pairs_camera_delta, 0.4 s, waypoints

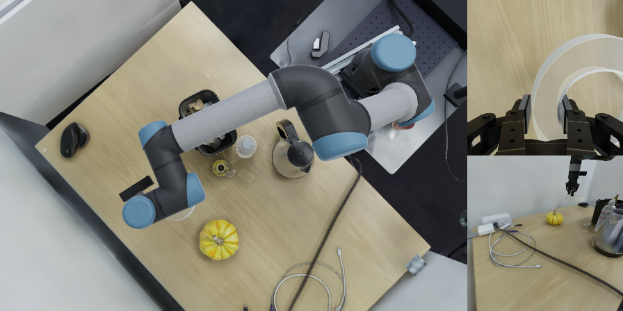R -221 153 1296, 0 7 100, 84 -54 4, 28. Camera 1476, 0 -7 -100

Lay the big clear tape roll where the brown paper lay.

position x=-7 y=+20 z=+113 rotation rx=+0.0 ry=+0.1 rz=-2.5 grip=-28
